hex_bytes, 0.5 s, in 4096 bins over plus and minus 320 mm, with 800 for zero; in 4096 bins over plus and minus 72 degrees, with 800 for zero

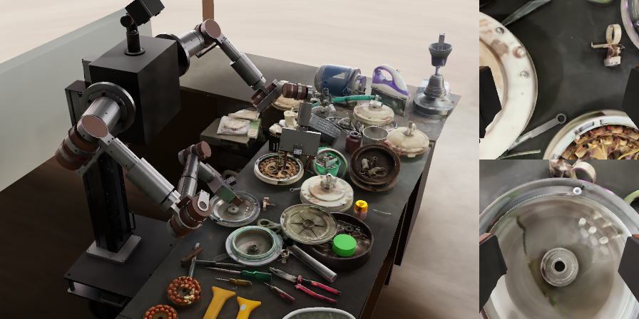R -22 1226 1551, 56 78 27, 43 0 -90, 72. L 210 1163 1642, -15 90 -41, -98 -6 21, 72. Camera 1313, 0 56 83, 100 0 0

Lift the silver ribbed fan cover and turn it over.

800800800800800800006B5B6C39589548485A6001
